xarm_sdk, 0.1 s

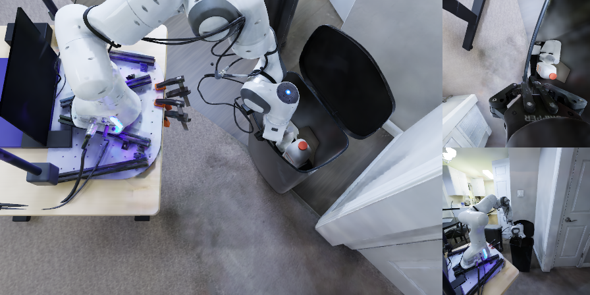R 505 -39 -155, -8 -6 -100, 85 52 -9, 14. Camera 336 -501 1206, 0 30 -96, 100 -1 0
arm.set_servo_cartesian([504.8, -39.4, -155.3, -174.6, 0.5, 121.5])
arm.set_gripper_position(131)

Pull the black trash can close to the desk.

arm.set_servo_cartesian([493.9, -44.4, -143.4, -172.0, 0.5, 121.1])
arm.set_gripper_position(3)
